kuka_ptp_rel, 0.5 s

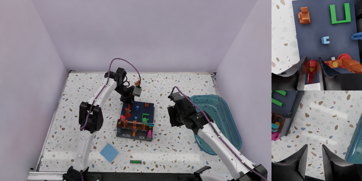R joints 26 72 64 -47 5 6, 277 -178 180, 54 18 -82, 32 -95 0, 28. L joints -20 142 135 -77 44 81, 435 46 96, -18 -68 -71, -97 24 1, 24. Camera -94 14 996, 56 1 -83, 1 -100 -1

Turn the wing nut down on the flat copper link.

R: GRIP(29.0)
L: PTP_REL {A1 -0.96, A2 -2.57, A3 4.63, A4 0.04, A5 -7.39, A6 -12.02}
L: GRIP(57.8)
